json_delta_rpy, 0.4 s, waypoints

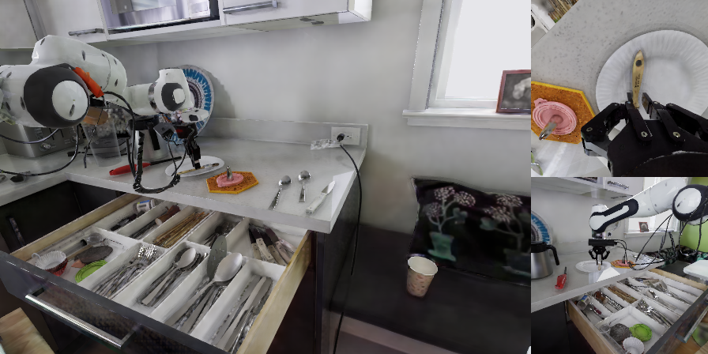R 744 232 33, 9 -4 -100, 40 92 0, 25. Camera 99 -603 399, 72 57 -39, 60 -80 -6

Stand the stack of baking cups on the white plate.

{"arm": {"position": {"x": -75.9, "y": 6.5, "z": 56.0}, "rotation": {"roll": 4.4, "pitch": 3.2, "yaw": 13.3}, "grip": 0.43}}
